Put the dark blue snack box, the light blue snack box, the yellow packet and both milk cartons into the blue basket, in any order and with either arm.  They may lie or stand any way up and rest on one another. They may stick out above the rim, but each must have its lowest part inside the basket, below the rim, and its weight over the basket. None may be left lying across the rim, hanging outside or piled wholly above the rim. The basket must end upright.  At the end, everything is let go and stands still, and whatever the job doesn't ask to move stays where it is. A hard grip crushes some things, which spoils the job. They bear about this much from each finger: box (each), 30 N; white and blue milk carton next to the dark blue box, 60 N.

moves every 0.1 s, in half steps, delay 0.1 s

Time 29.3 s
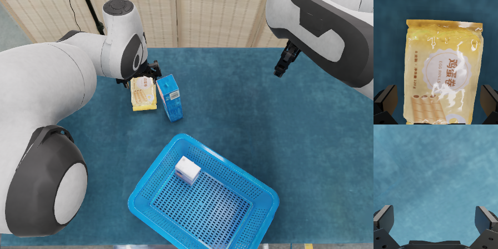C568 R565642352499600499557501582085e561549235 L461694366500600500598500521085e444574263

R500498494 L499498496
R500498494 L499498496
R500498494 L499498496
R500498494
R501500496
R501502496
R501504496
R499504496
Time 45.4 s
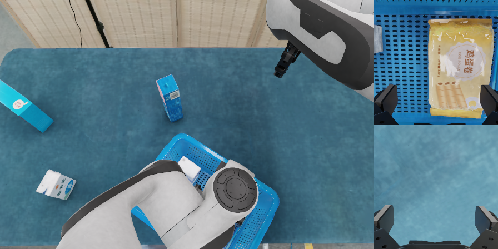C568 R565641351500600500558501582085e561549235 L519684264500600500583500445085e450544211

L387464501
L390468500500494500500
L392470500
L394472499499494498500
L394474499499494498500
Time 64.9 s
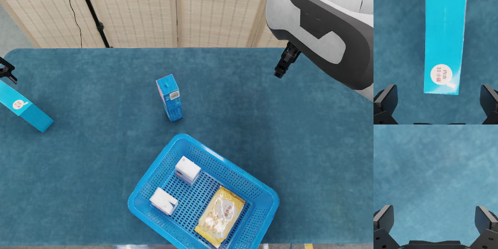C568 R565641351500600500557501582085e561549235 L372658336499600500553501585085e412552232

L472510536499506496500
L478514533499506496500
L483518529499506498500
L486518526499506498500
L490518523501506498500
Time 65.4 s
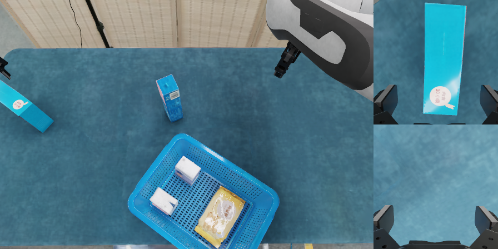C568 R565641351500600500557501582085e561549235 L366660341499600499552501585085e407555236

L492516523501506498500
L494516522501508498500
L492516523499508498500
L494514522499506498500
L497512519499506498500
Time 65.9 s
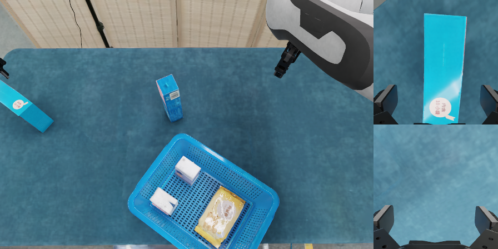C568 R565641351500600500557501582085e561549235 L363662343499600499553501585085e405557238

L502510516501506498500
L506508513501506498500
L507506512501506498500
L507504512501506498500
L509504510501506498500
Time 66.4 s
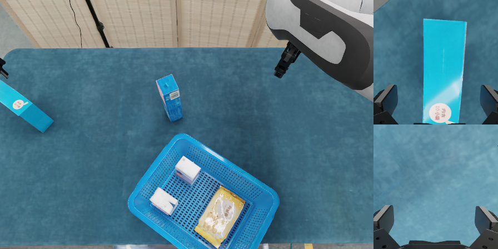C568 R565641351500600500557501582085e561549235 L362663343499600499553501585085e404558239

L509504510
L508504508
L505502505
hold
hold
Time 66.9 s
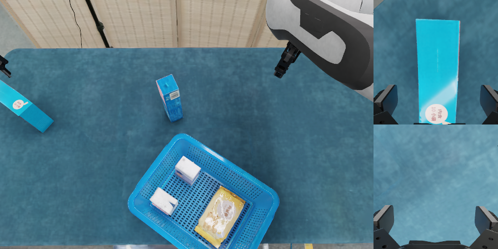C568 R565641351500600500557501582085e561549235 L363663345500600500555500583085e404559240

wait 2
L500522500
L498548501
L497570503
L495588503
L492594502501502502500
L492594500
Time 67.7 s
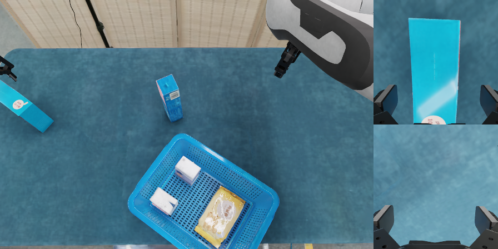C568 R565641351500600500557501582085e561549235 L363672346502600500555499583085e402562243

L493564498
L493534498
L495508497500502506464
L493492498500500506464
L493488498500500506467
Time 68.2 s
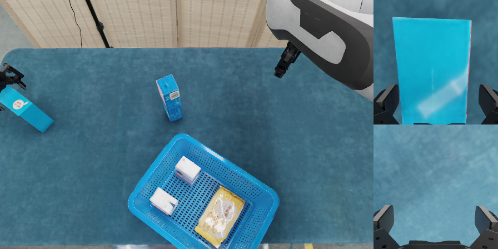C568 R565641351500600500557501582085e561549235 L363682346503600500556498583074e398566246

L493488496500500506483
L494488493500500506500
L494486493500500506500
L494486493500500506500
L494484493500500506500
L494456493500500506500
L494428493500500506500
L494402493
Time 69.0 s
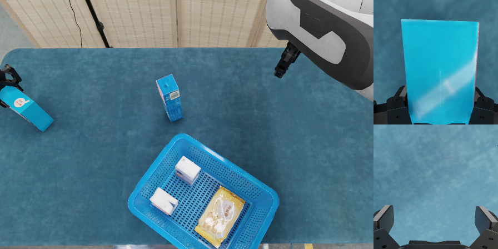C568 R565641351500600500557501582085e561549235 L362681347503600500556498583050e399566246

L497380490
L503400487
L507428486
L510458485
L510480485
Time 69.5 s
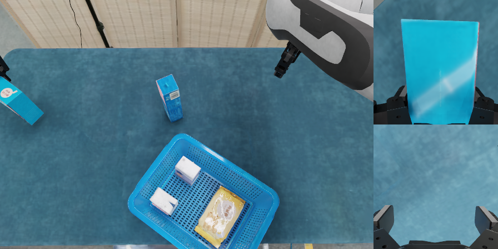C568 R565641351500600500557501582085e561549235 L361668347500600500556500583050e401562243

L511488487
L511486487
L510486489
L508484490
L506486490
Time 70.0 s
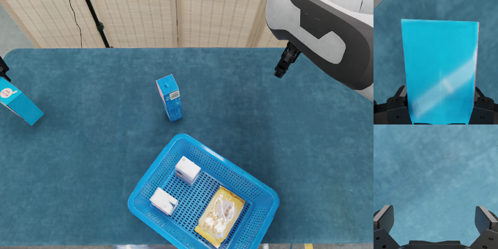C568 R565641351500600500557501582085e561549235 L361668347500600500556500583050e402562243

L504490493
L501494496
hold
L498504501
L496506501
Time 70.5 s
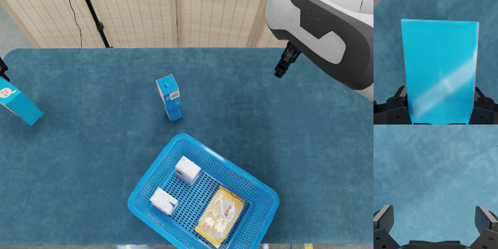C568 R565641351500600500557501582085e561549235 L362665345500600500556500583050e403560241

L497506503
L497504505
L500502506
L500502506
L500502506
L498502507
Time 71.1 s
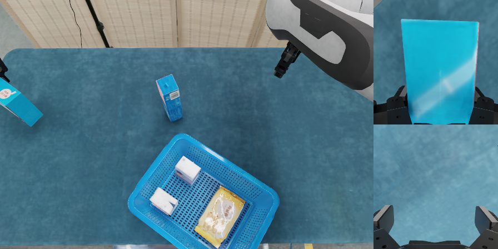C568 R565641351500600500557501582085e561549235 L362666345500600499556500583050e403560241

L497502505
L497502505
L523496492500506500500
L551490480500512500500
L572486468500516500500
L589480453500518500500
L595472444501520502500
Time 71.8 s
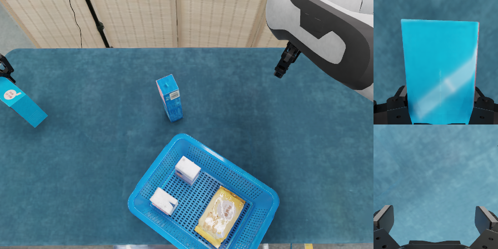C568 R565641351500600500557501582085e561549235 L368666345501600499560500580050e405559240

L591470436501520504500
L590468434503522503500
L590470432503524503500
L586474434501524504500
L586474434501526504500
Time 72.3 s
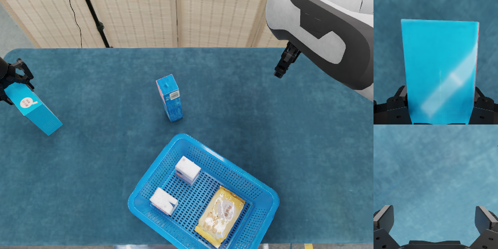C568 R565641351500600500557501582085e561549235 L383663338502600499569499572050e413552234

L586476435501526504500
L583476438503526503500
L583476438503528505500
L583476438503528505500
L581476439502528506500
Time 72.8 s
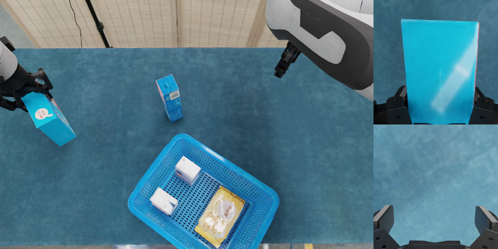C568 R565641351500600500557501582085e561549235 L399659330503600499581498559050e422546225

L583476438502528506500
L583476438502530506500
L578476438502530506500
L578476438502530506500
L580476435502532506500
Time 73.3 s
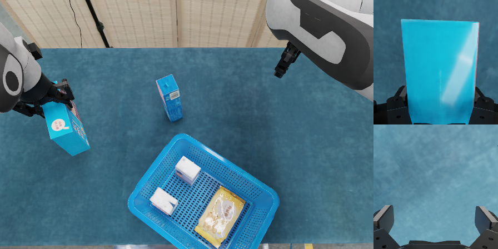C568 R565641351500600500557501582085e561549235 L417656322503600499591498541050e433543215

L576476436502530506500
L577476434502532506500
L577476432500532506500
L576476434500530506500
L576476434500530506500
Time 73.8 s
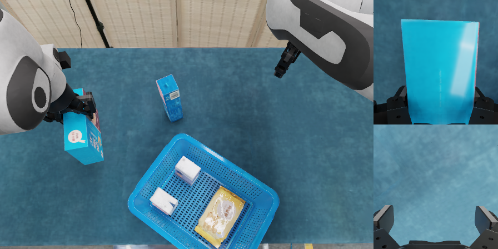C568 R565641351500600500557501582085e561549235 L431653315503600500597497523050e440542206

L576476436500532506500
L574478437500530506500
L574478437502530506500
L574478437502530506500
L570480438502530506500e519510424
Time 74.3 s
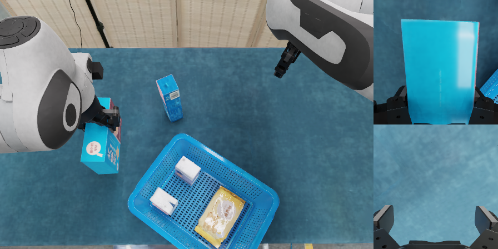C568 R565641351500600500557501582085e561549235 L449649306503600499600497502050e446542195

L570480438502530506500e516512427
L570480438502530506500
L567480441501528504500
L567480441502528506500
L567480441502528506500
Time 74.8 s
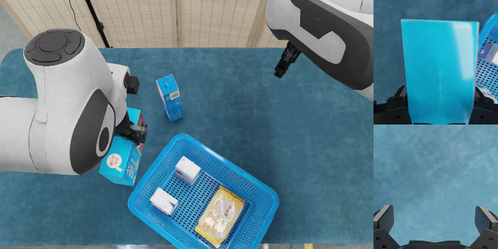C568 R565641351500600500557501582085e561549235 L465645298503600499598497482050e448543186

L565480443502526506500
L567480443502526506500
L567480443502526506500
L566480445502524506500
L568482446502524506500
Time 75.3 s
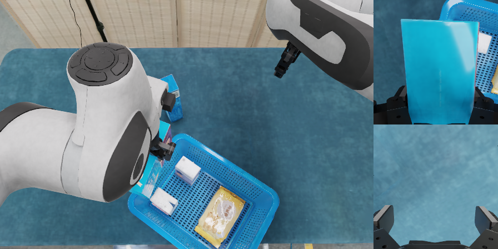C568 R565641351500600500557501582085e561549235 L481642289502600499593498465050e448545179

L571480450502522506500
L570482452501522504500
L572488452501520504500
L572494452501520504500
L571498454501518504500
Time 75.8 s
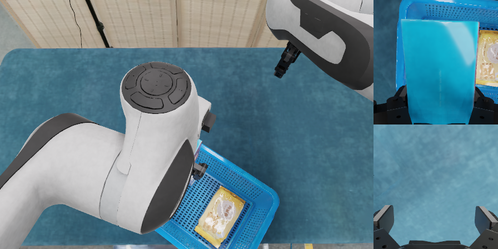C568 R565641351500600500557501582085e561549235 L495640282502600499588498452050e447546176

L565520458502514506500
L563540464501508504500
L555552473501504504500
L538576486
L521594494
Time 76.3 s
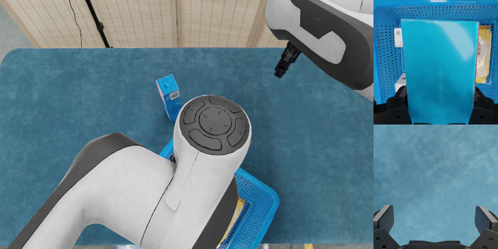C568 R565641351500600500557501582085e561549235 L509643273501600501582500442050e448546175

L508606500
L501612504496494501500
L499612504497494503500
L498604507
L498578507
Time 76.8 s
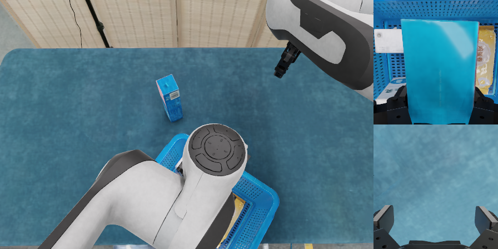C568 R565641351500600500557501582085e561549235 L511658272502600500582499443050e449544183

L496566507
L496556509
L494552510
L495550505
L495544505
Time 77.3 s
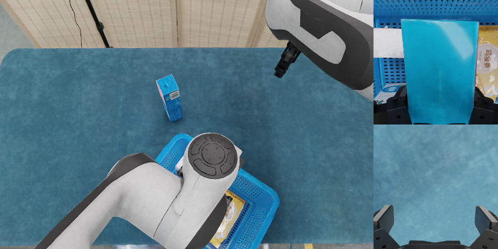C568 R565641351500600500557501582085e561549235 L511670272502600499583498444050e450543194

L497540503
L497536505
L497534505
L497532503
L497530503
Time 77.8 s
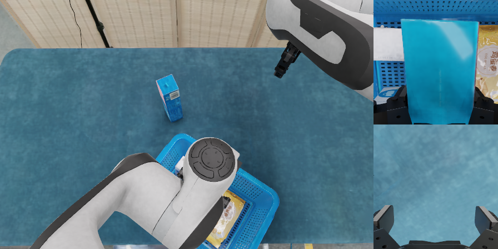C568 R565641351500600500557501582085e561549235 L511675272501600499583499444050e450543199

L499526502
L499520502
L499516502
L499512502
L499512502
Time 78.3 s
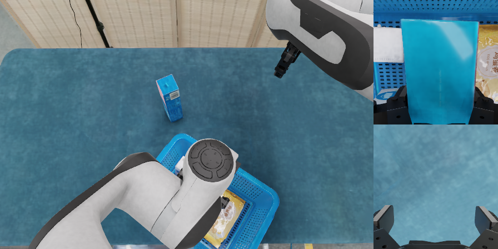C568 R565641351500600500557501582085e561549235 L511678272501600498583498444050e450543202

L499512502
L499510502
L498508501
L498506501
hold
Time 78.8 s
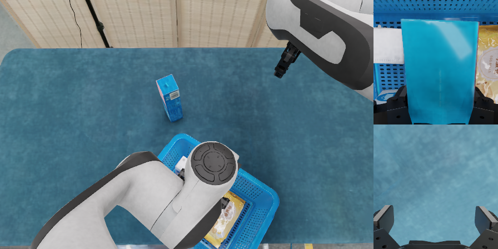C568 R565641351500600500557501582085e561549235 L511679272500600500583500444050e450543204

hold
hold
hold
hold
L500496500502500499519
L500496500502500499519
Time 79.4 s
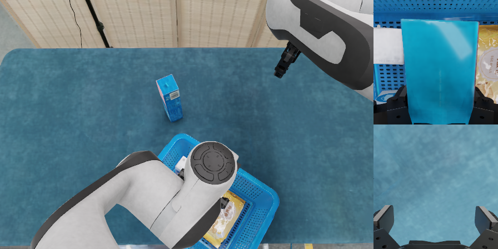C568 R565641351500600500557501582085e561549235 L510679272500600499583500444050e450543205

L500496500500500500517
L498496499
L498496499
L498496499
L498468499500500500517
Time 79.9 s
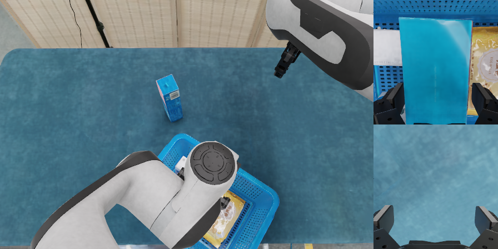C568 R565641351500600500557501582085e561549235 L511679273500600500583500444068e450543205

L498440499500500500517
L495412503500502500515
L492394508
L487394522504506501500
L484402533504510501500
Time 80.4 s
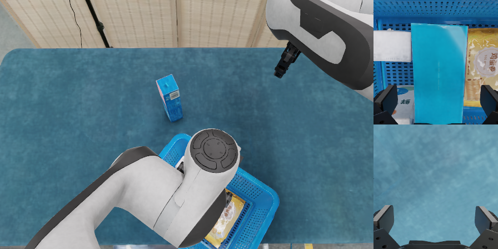C568 R565641351500600500557501582085e561549235 L510670274500600499583499444085e450543197

L479420547502514499500
L476434558497518497500
L473450569495520497500
L469460577496522499500
L469470585496524501500
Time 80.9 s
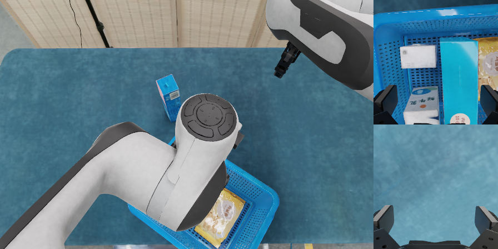C568 R565641351500600500557501582085e561549235 L506655284500600502578502438085e450543191

L473478586494526500500
L476486589491528498500
L479492591489528499500
L478496595489528499500
L478496595489530499500
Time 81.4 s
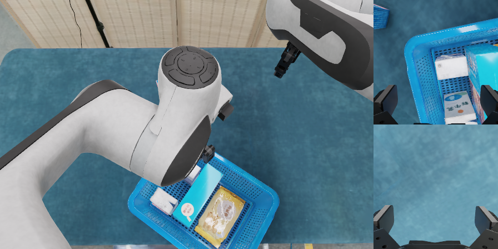C568 R565641351500600500557501582085e561549235 L500649300499600504569504428085e448543199

L480496596491530496500
L478496597491530496500
L476496596491528498500
L476496596491526498500
L476498597491526498500
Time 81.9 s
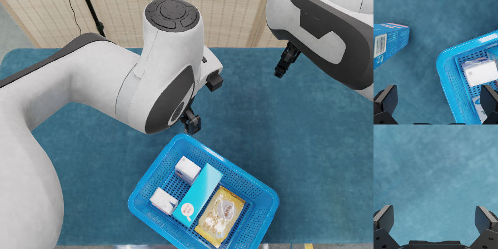C568 R565641351500600500557501582085e561549235 L495645316499600503557503418085e444543213

L476500597493526498500
L484506573493520498500
L485508566493516498500
L485510560494514500500
L484510556494514502500
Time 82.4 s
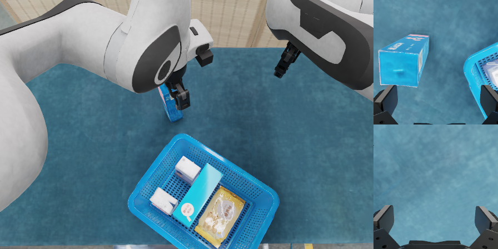C568 R565641351500600500557501582085e561549235 L491643330500600503548502412085e439546225

L486510547494512500500
L488516540494510500500
L489520536494510500500
L490522532494508502500
L489524530494508502500
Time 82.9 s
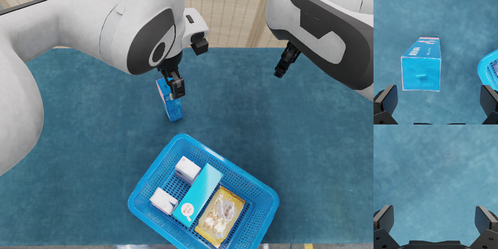C568 R565641351500600500557501582085e561549235 L489643337500600502544502410085e437548232

L491524527494508502500
L493522527496508499500
L493522527496508499500
L492520525496506501500
L495520520496506501500
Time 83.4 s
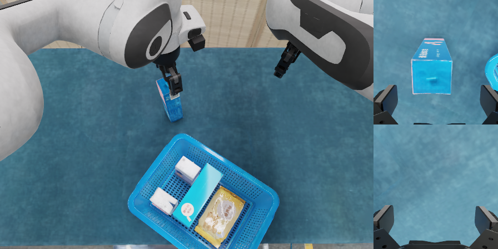C568 R565641351500600500557501582085e561549235 L487645341501600502543501410085e436550235

L496518516496506501500
L499516511496506501500
L498516509496506501500
L498516507496506501500
L498516507496506501500
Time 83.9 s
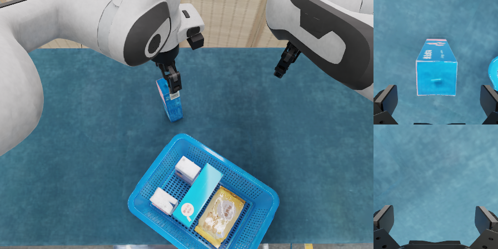C568 R565641351500600500557501582085e561549235 L487645342501600502542501409085e436551237

L498514507496504501500
L500510506
L501506504
hold
hold
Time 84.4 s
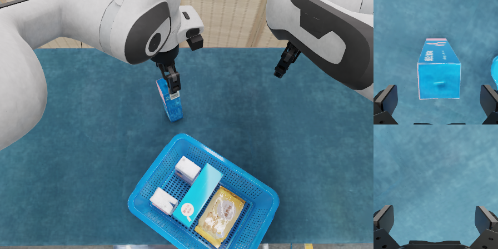C568 R565641351500600500557501582085e561549235 L487648343500600500541500409085e435552239

L499494498
L498494499
L497496497
L497498497
L497498497
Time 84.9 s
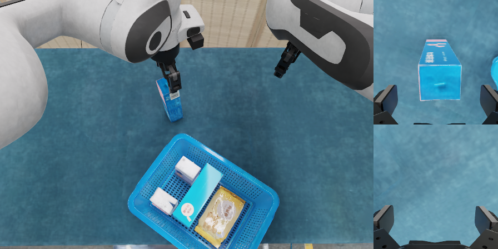C568 R565641351500600500557501582085e561549235 L487647343501600500540499409085e435552240

L497498497
L497498497
L497498497
L497518497
L498540499
L499560498
L505574503
L510582508
L515586510
L515564510
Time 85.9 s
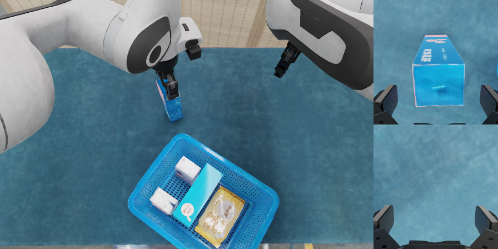C568 R565641351500600500557501582085e561549235 L486656342498600499539500408085e435553241

L515542510501496496500
L513520511501496498463
L511508511503494497463
L511502511503494497466
L509502512503494497482
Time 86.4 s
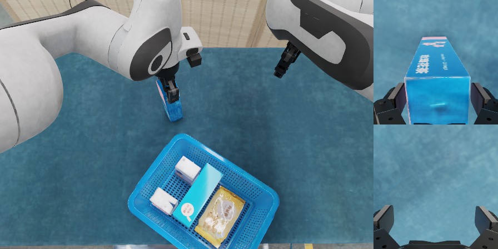C568 R565641351500600500557501582085e561549235 L486661342499600498539499408066e435555244

L509500510503496497500
L509500510503496497500
L509500510503496497500
L509498510503496497500
L509470510503496497500
L509442510503496497500
L508416508
L509398502
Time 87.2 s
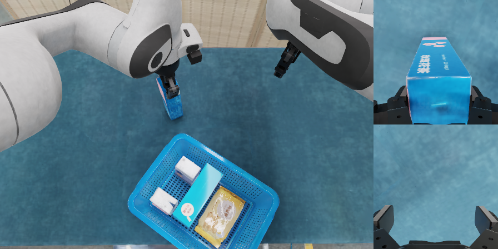C568 R565641351500600500557501582085e561549235 L486659344499600500539500408049e435555244

L509416495
L510444491498496494500
L510474489496496493500
L511492489495498491500
L512500491495498491500
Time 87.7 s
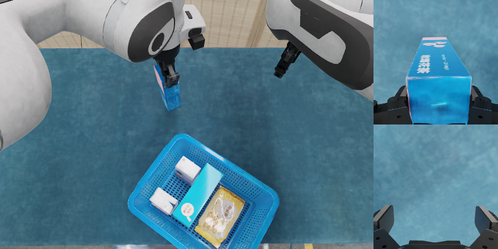C568 R565641351500600500557501582085e561549235 L486647344496600502540503408049e436553240

L512498491495498491500
L509498494496498493500
L505498497
hold
hold
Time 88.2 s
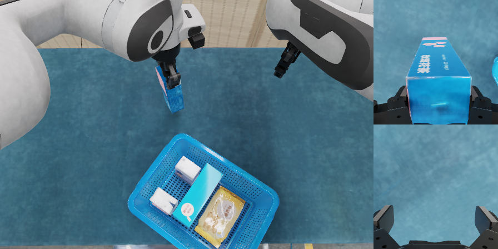C568 R565641351500600500557501582085e561549235 L487647344499600500541500409049e436553240

hold
hold
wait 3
L500472500
L500444500
L499416496
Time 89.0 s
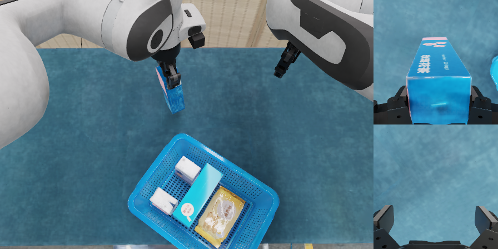C568 R565641351500600500557501582085e561549235 L488647343500600499541499409049e436553240

L497398490
L496400468504514501500
L497408449504528501500
L495428427503538503500
L493446413503542503500
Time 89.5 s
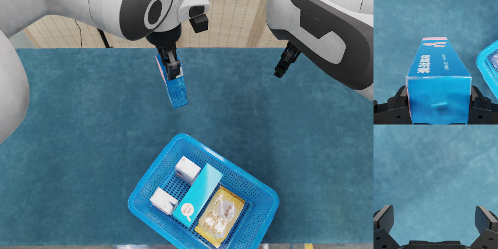C568 R565641351500600500557501582085e561549235 L489630340502600499532498405049e437549233

L491464403503544505500
L487476398505544505500
L482482395506542507500
L482486395506542507500
L481488397508542506500
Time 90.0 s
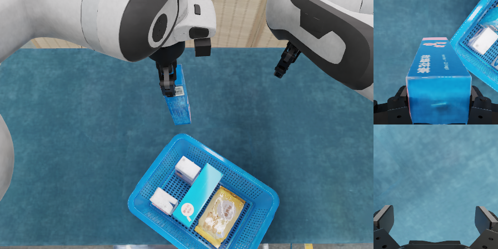C568 R565641351500600500557501582085e561549235 L491624323503600497502497400049e442544216

L481488397507542504500
L481490397507542504500
L483490397507542504500
L487492396507544504500
L489496397509544502500
